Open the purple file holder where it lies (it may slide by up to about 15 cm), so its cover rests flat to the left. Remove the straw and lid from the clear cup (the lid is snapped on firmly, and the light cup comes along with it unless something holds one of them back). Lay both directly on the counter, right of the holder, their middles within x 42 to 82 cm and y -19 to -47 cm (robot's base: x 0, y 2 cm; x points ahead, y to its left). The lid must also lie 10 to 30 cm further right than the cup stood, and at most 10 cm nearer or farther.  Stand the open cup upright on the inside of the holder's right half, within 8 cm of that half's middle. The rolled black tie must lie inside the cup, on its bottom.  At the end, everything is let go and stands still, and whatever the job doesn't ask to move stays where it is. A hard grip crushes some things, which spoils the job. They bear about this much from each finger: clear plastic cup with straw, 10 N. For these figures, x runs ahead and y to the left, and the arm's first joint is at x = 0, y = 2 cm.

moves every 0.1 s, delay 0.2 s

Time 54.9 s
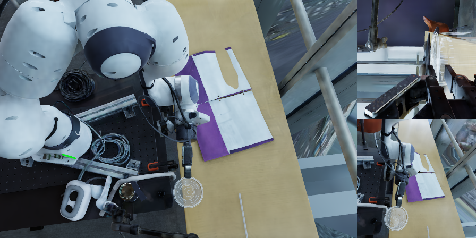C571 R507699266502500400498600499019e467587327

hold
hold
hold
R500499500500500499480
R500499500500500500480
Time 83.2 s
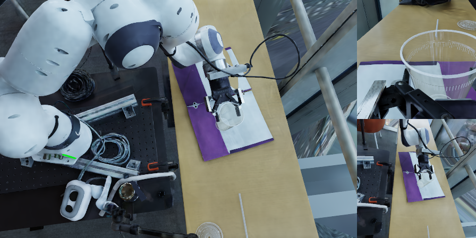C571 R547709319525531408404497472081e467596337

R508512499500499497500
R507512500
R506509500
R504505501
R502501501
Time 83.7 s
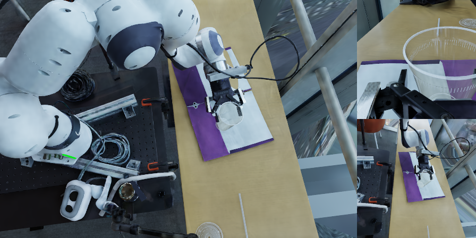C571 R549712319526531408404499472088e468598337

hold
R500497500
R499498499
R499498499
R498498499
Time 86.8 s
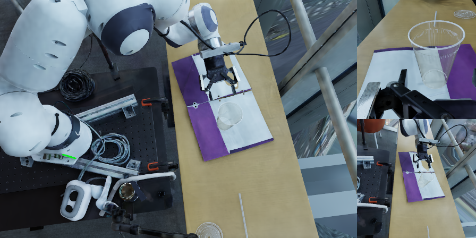C571 R541697339521541411402506480088e459587339

R425456464515514501500
R419467455515514500500
R422483446516514499500
R428494439516514498500
R439505439517514498500
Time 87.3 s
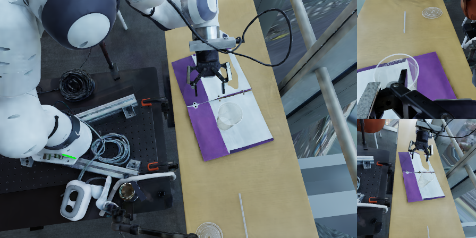C571 R521683328506555417400507497088e448567327

R448512441518515497500
R456518441518515497500
R461522441518516497500
R464526438518516497500
R466529436518516497500
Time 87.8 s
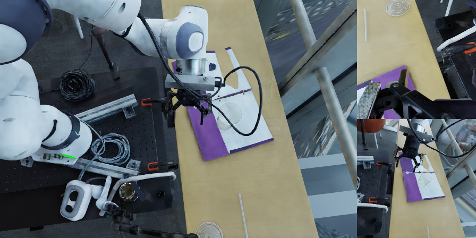C571 R504689303494571430402508516088e434555312

R468532434518515498500
R470532433518514498500
R473532432517513498500
R476532431516512498500
R483525443512509499500
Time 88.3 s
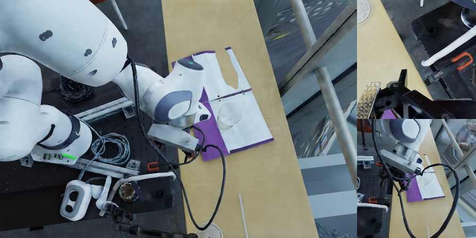C571 R492702276484586451408504539088e430552302

R489521455509506500500
R498515475505502501500
R504510488
R507506496
R508504497
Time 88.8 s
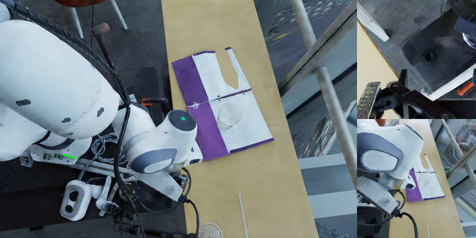C571 R485709261481591464413501549088e431553294

R508503496
R508503496
R507503496
R506503497
R503502498
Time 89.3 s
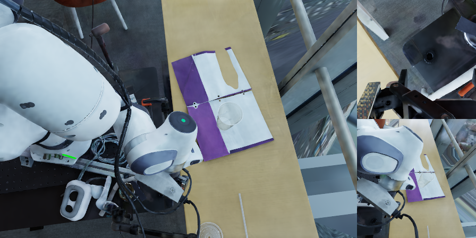C571 R486709260481591464412500547088e433553294

hold
hold
R499498500
R498498501
R498498500
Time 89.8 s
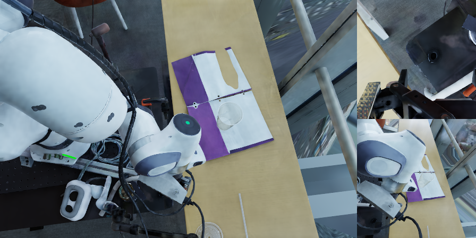C571 R487710260481591464412500547088e435554294

R498498500
R498498500
R499498500
R499498500
R499498500
R500498500
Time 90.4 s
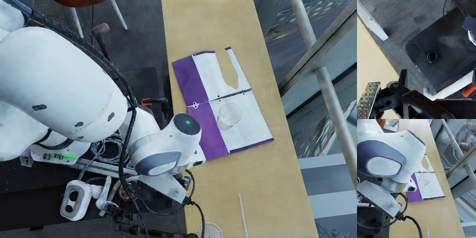C571 R487710260480591464412499547088e435554294

R500498500
R500498500
R500498500
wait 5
R497505499500500500464
R495510497500500500464
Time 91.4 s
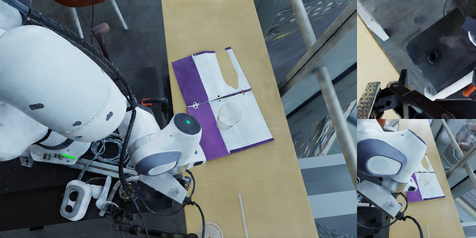C571 R487710260480591464412500547088e434554294

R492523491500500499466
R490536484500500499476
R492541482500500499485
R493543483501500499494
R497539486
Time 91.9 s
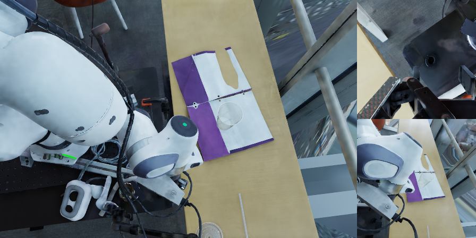C571 R484714257480591464412499547051e437556293

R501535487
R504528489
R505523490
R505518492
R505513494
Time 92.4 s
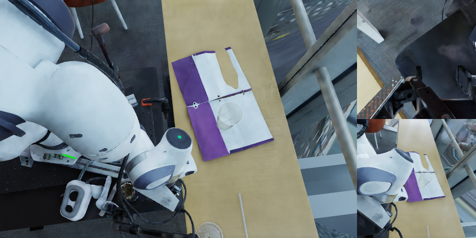C571 R481723254479591465412498548051e445561290

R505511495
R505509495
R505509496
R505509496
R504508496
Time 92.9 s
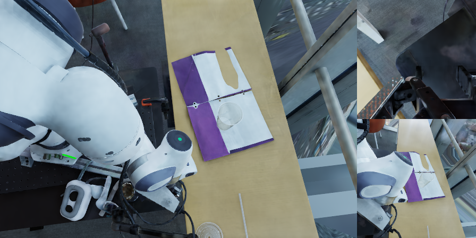C571 R482725254479591464412498547051e448562290

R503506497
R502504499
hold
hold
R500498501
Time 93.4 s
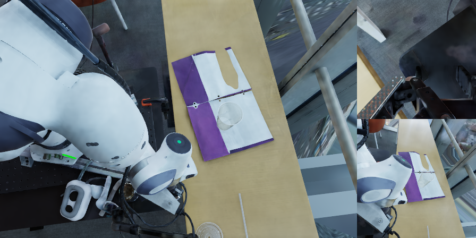C571 R483727253480591464412500547051e449564289

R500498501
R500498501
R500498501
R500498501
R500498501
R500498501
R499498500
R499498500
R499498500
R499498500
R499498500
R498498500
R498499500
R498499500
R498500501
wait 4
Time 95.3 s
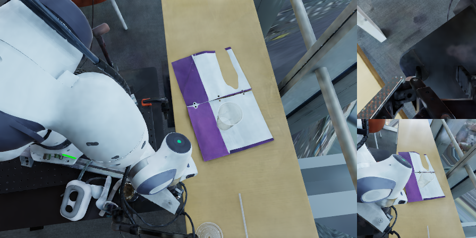C571 R483727253481591464412500547051e449564289

hold
R500498499500500500460
R501496498500500500460
R501493497500500500460
R500490496500500500461
R497489497504504509470
